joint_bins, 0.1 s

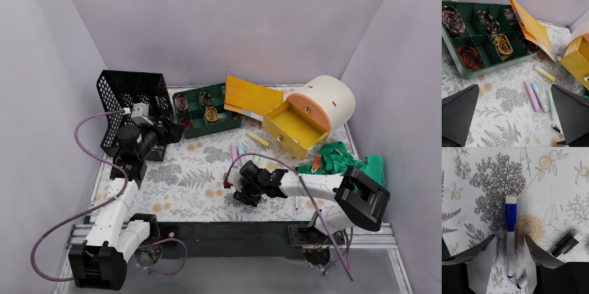R joints 57 82 37 -16 -11 -18, 141 -55 18, 11 48 -87, 98 -22 0, 35. L joints -4 51 39 0 20 -27, 320 211 258, 90 -39 -18, -26 -83 49, 90. Camera -185 24 955, 52 2 -86, 0 -100 -2

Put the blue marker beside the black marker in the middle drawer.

128 128 128 128 128 129 0 128 128 128 128 128 128 255
